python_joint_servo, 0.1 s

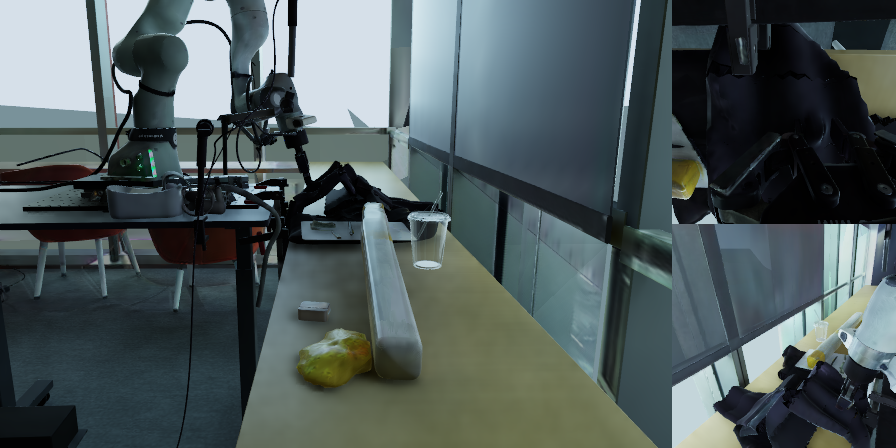R joints 54 28 -27 -150 -19 189 49, 419 204 118, 27 -1 -96, -3 100 -2, 35. Camera 512 -1566 365, 0 98 -22, 100 0 0
arm.servo_j([0.950, 0.494, -0.471, -2.614, -0.334, 3.303, 0.852])
arm.gripper.move(0.035)

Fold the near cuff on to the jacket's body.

arm.servo_j([0.830, 0.304, -0.396, -2.595, -0.331, 3.115, 0.782])
arm.gripper.move(0.000)
